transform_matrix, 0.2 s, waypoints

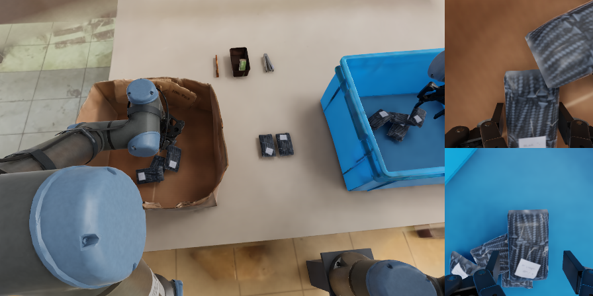R 511 -730 109, -1 2 -100, -69 -72 -1, 66. L 512 229 15, 0 2 -100, -84 55 1, 54. Camera 119 55 835, 39 -5 -92, -9 -100 2
right matrix: 0.723 -0.691 -0.008 0.511 -0.691 -0.723 0.015 -0.730 -0.016 -0.006 -1.000 0.109; gripper: 0.066
left matrix: -0.545 -0.838 0.002 0.512 -0.838 0.545 0.024 0.229 -0.022 0.011 -1.000 0.015; gripper: 0.054

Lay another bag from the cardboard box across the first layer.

right matrix: 0.723 -0.691 -0.008 0.511 -0.691 -0.723 0.015 -0.730 -0.016 -0.005 -1.000 0.109; gripper: 0.065
left matrix: -0.545 -0.838 0.000 0.512 -0.838 0.545 0.024 0.229 -0.021 0.013 -1.000 0.015
